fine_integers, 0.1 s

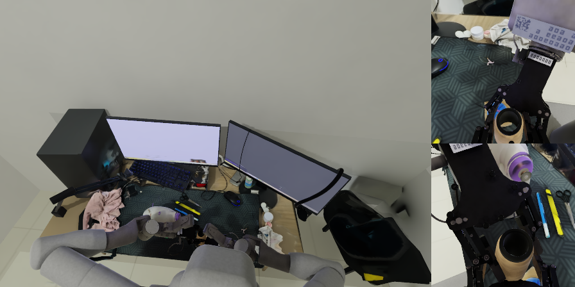R 296 78 104, 30 76 -58, 93 -36 0, 69. L 297 76 149, 15 -82 -55, -98 -17 0, 41. Camera -45 16 1168, 68 3 -73, 8 -100 3
29574,7789,10361,-19940,-13620,-10213,6885,29707,7610,14907,17829,-14951,9673,4095

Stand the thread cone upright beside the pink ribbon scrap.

29572,7793,10362,-19946,-13618,-10210,3648,29699,7610,14905,17835,-14950,9665,2764
